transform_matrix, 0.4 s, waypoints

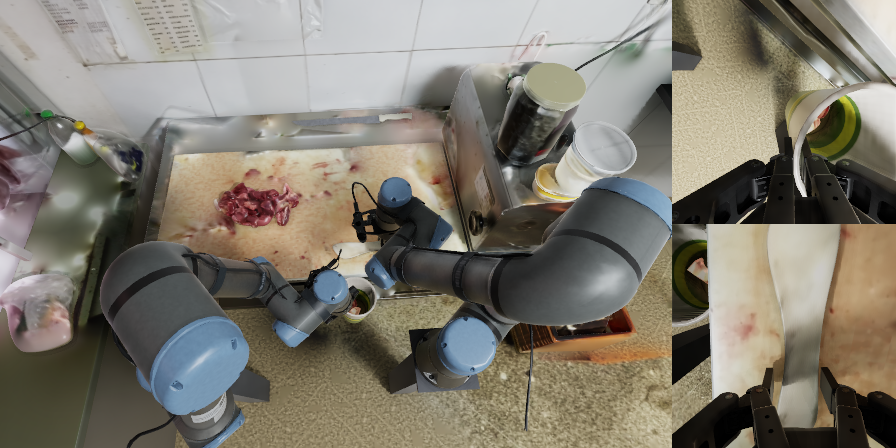R 334 -203 17, 0 0 -100, 100 9 0, 45. L 160 -69 -41, 9 -10 -99, 64 -75 13, 8. Camera -125 -44 1058, 46 -2 -89, -5 -100 -1
right matrix: -0.092 0.996 -0.004 0.334 0.996 0.092 -0.004 -0.203 -0.004 -0.004 -1.000 0.017; gripper: 0.045
left matrix: 0.761 0.643 0.088 0.160 0.649 -0.754 -0.099 -0.069 0.003 0.132 -0.991 -0.041; gripper: 0.008

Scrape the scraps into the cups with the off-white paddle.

right matrix: -0.090 0.996 -0.002 0.341 0.996 0.090 -0.004 -0.203 -0.004 -0.003 -1.000 0.015; gripper: 0.075
left matrix: 0.761 0.642 0.088 0.160 0.648 -0.755 -0.099 -0.069 0.003 0.133 -0.991 -0.041; gripper: 0.000
